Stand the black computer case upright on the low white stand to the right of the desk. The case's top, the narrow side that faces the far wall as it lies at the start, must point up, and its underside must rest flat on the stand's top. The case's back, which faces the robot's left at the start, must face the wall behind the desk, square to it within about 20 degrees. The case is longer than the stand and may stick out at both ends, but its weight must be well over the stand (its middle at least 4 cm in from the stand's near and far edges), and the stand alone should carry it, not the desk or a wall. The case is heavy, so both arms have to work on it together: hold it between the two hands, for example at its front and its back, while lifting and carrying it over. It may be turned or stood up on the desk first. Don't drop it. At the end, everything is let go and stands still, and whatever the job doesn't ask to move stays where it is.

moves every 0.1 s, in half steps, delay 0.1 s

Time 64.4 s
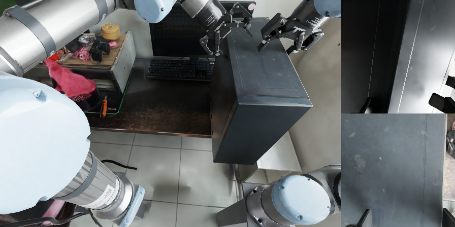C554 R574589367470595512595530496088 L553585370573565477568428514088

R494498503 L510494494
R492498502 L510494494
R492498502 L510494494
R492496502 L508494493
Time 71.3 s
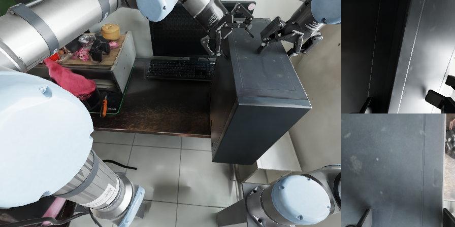C554 R575591367471595513595530494088 L554586370572565476569429513088

R490468501 L507464495
R490460501 L507458495
R490452501 L507448495
R492444502 L507442495
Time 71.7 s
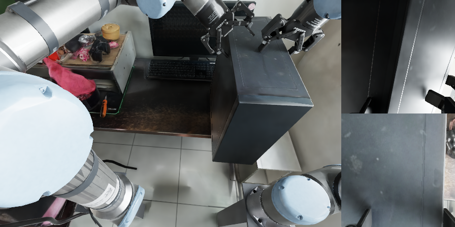C554 R575589367471595512595530494088 L554583370572565476569429513088

R495438502 L512436495
R500434500 L516432495
R510436499 L526432494
R517438498 L534436491
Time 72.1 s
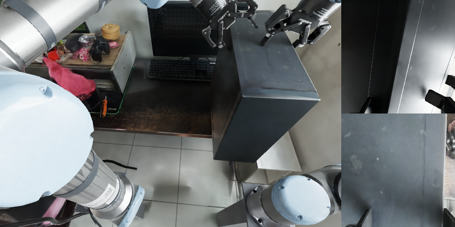C554 R576583367471595512595530494088 L555577370572565476569429513088

R526448498 L542446491
R531456497 L547454489
R534464496 L550462488
R526474498 L542470491
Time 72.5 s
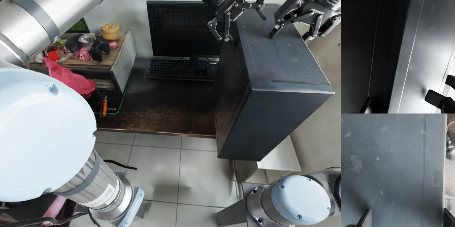C554 R580578366471595512595530494088 L559572370572565476569429513088

R526480498 L543476492
R529484498 L544480490
R533486498 L549484490
R536486497 L550484491
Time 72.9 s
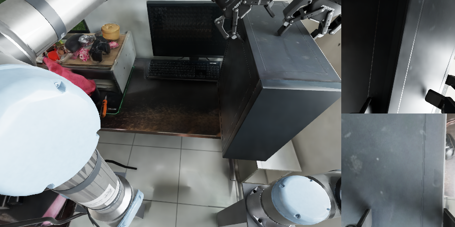C554 R584576366471595512595530494088 L563571369572565476569429513088

R538488498 L553486490
R538488498 L553486490
R540490497 L556486490
R540490497 L556486490
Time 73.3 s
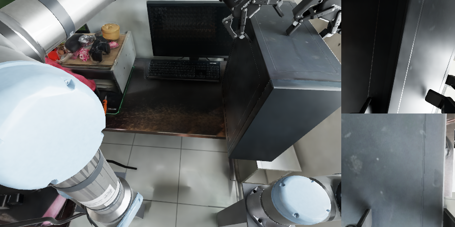C554 R590576366471595512595530494088 L569570369572565476569429513088

R535490499 L549486490
R533490498 L549486490
R535490499 L549486490
R536490497 L551486489
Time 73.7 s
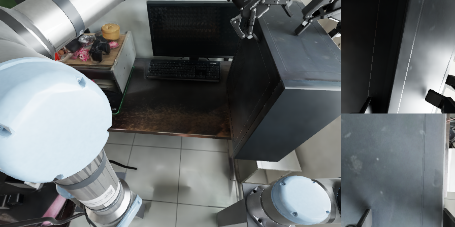C554 R595576365471595512595530494088 L574570369572565476569429513088

R538492498 L554488489
R535492499 L550488488
R536492497 L551488489
R536490497 L551486489
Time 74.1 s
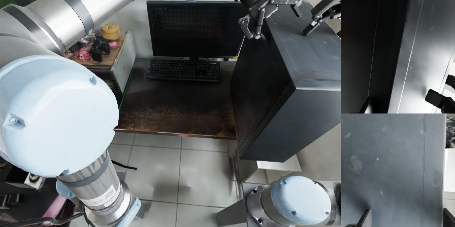C554 R601576365471595512595530494088 L580571368572565476569429513088

R538490498 L551486489
R539490499 L554486489
R535490499 L549486490
R535490499 L550486488
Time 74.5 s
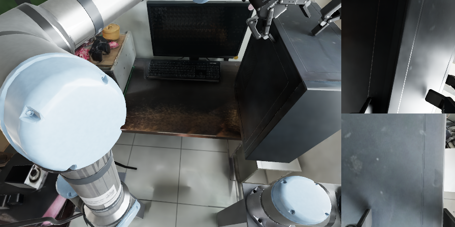C554 R606576364471595512595530494088 L585571368572565476569429513088

R536490497 L551486489
R538490498 L551486489
R539492499 L554486489
R535492499 L550486488
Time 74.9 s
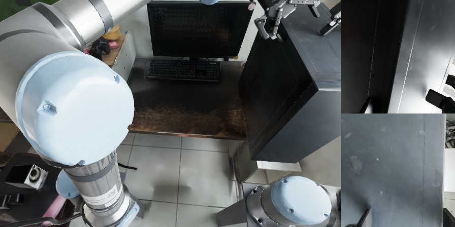C554 R612576364471595512595530494088 L591571367572565476569429513088

R535492499 L550486488
R536492497 L550486488
R538490498 L551486489
R539490499 L554486489
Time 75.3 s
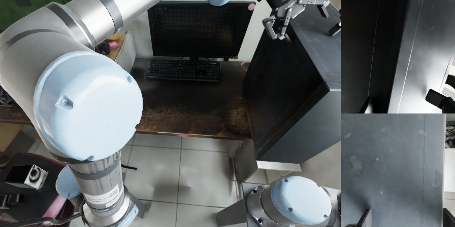C554 R617576363471595512595530494088 L596571366572565476569429513088

R535490499 L550486488
R535492499 L550486488
R538492498 L550486488
R538492498 L551486489
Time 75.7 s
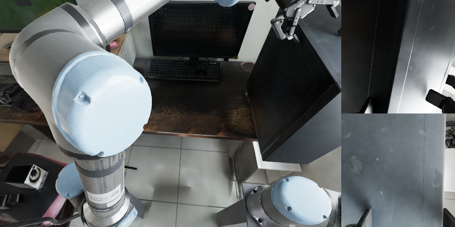C554 R623576363471595512595530494088 L602571366572565476569429513088

R539492499 L554486489
R535492499 L550486488
R535492499 L550486488
R537490500 L550486488
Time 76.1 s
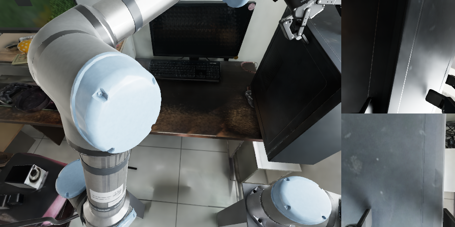C554 R628576362471595512595530494088 L607571366572565476569429513088

R538490498 L551486489
R539490499 L552484488
R535492499 L550486488
R535492499 L550486488
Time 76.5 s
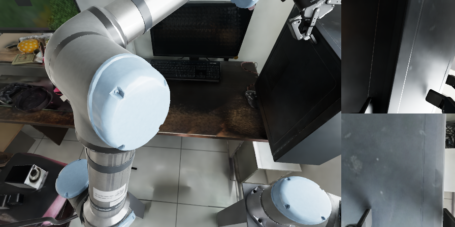C554 R634576362471595512595530494088 L613571365572565476569429513088

R537494500 L550486488
R538494498 L551486487
R539494499 L552486488
R535494499 L548486488
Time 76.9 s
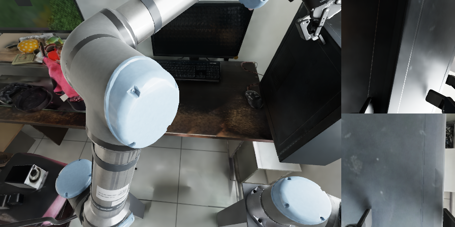C554 R638576361471595512595530494088 L618571365572565476569429513088

R535494499 L548488488
R535496499 L548492488
R537500500 L550494488
R539500499 L551496487
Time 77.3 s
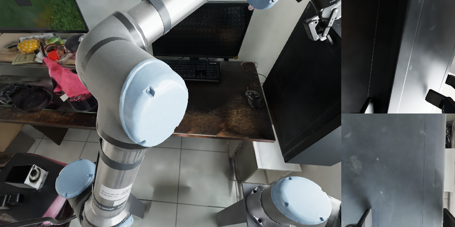C554 R644577361471595512595530494088 L624571364572565476569429513088

R537506500 L550500488
R537510500 L548504488500500496500
R535514499 L548506488
R530512500 L541504488
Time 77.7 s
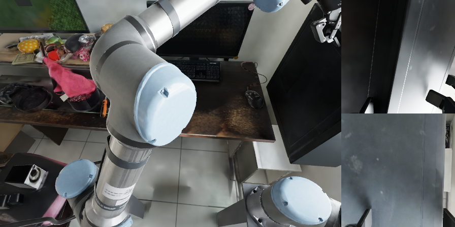C554 R650578360470595512595531494088 L629573364572565476569429513088

R525516500 L538510489
R522522501 L534514489
R521528500 L532520488
R513526501 L526516489
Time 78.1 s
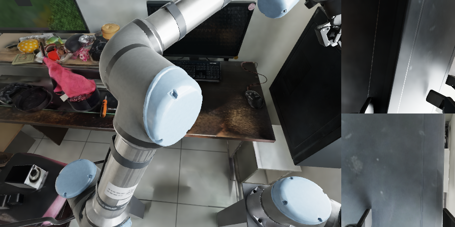C554 R654581360470595513595530494088 L633576363572565476569429514088

R511530501 L522520489
R506534501 L519524490
R504538502 L516530491
R502536501 L515530490
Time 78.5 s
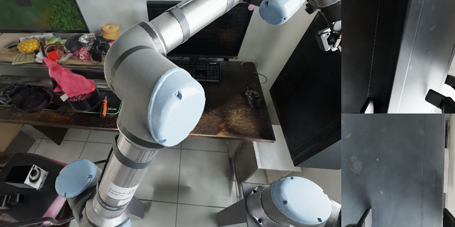C554 R656586360470595513595530494088 L635580363572565476569429514088

R499538502 L512530491
R496540503 L510532490
R495540502 L508534490
R495540502 L508534490
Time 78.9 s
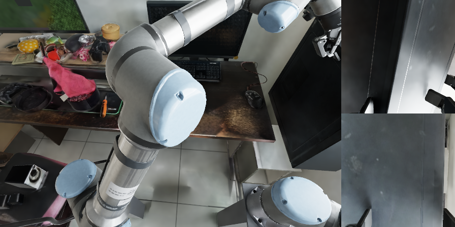C554 R657590360470595512595531494088 L636585363572565476569429514088

R493540501 L506536489
R492542502 L506536489
R492542502 L505536491
R492542502 L505534491
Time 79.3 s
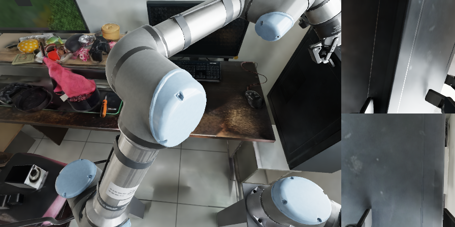C554 R657596360470595512595531494088 L636591363572565476569429514088

R492542502 L505534491
R492542502 L505534491
R492542502 L505536491
R492542502 L505536491
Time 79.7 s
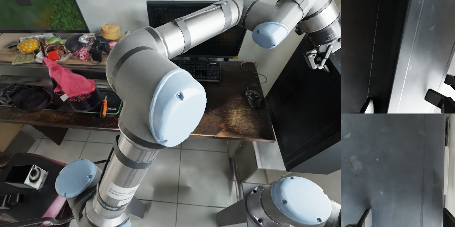C554 R657603360470595512595531494088 L636597363572565476569429514088

R492542502 L505536491
R492542502 L505536491
R492542502 L505536491
R492542502 L505536491
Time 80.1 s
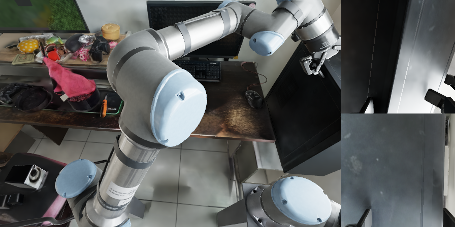C554 R657609360470595512595531494088 L636603363572565476569429514088

R492544502 L505536491
R492544502 L505536491
R491544504 L505536491
R491544504 L505536491
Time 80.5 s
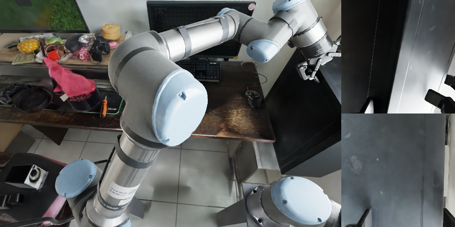C554 R657614360471595513595530494088 L636608363572565476569429514088

R493546505 L505536491
R493546505 L507536492
R493546505 L507536492
R493546505 L507536492
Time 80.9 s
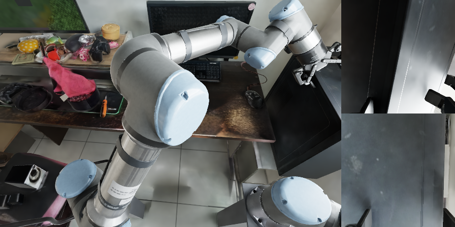C554 R657621360471595513595530494088 L636615363572565476569429514088

R491546504 L507536492
R492546502 L505536491
R492546502 L505534491
R491544504 L505534491
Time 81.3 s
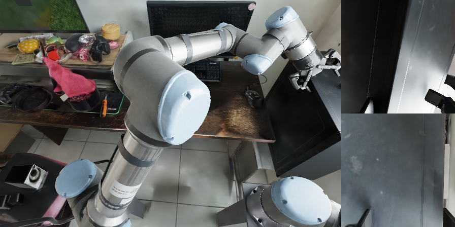C554 R657627360471595513595530494088 L636621363572565476569429514088

R491546504 L507534492
R493546505 L507534492
R493546505 L507534492
R493546505 L507534492
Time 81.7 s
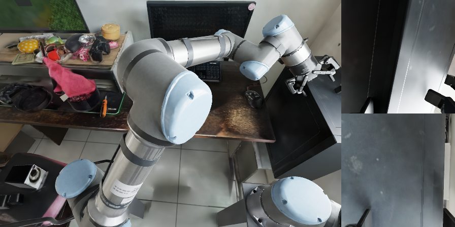C554 R657633360471595513595530494088 L636627363572565476569429514088

R491546504 L507534492
R491546504 L507534492
R491546504 L507536492
R491546504 L507534492
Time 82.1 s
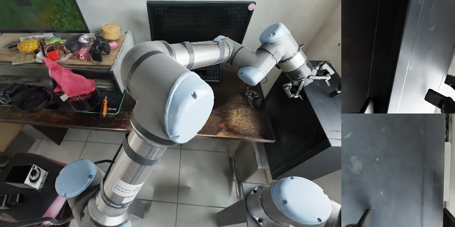C554 R657638360471595513595530494088 L636632363572565476569429514088

R491546504 L507534492
R491546504 L507534492
R491546504 L507534492
R491546504 L507534492
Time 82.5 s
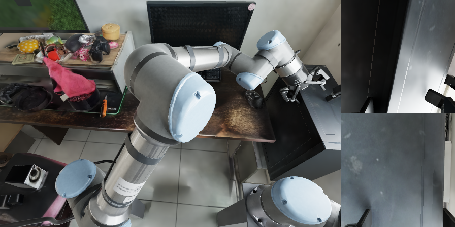C554 R657645360471595513595530494088 L636639363572565476569429514088

R491546504 L507534492
R491546504 L507534492
R491546504 L507534492
R491542504 L507530492
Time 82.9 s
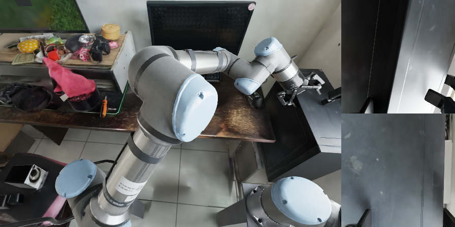C554 R657650360471595513595530494088 L636645363572565476569429514088

R491542504 L507530492
R491542504 L507528492
R491540504 L507528492
R493534505 L508522493
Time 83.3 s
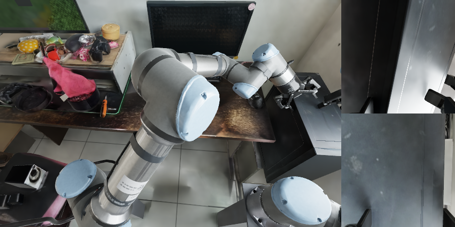C554 R657656360471595513595530494088 L636650363572565476569429514088

R493532505 L508518493
R493530505 L508516493
R491528504 L507514492
R491526504 L507512492
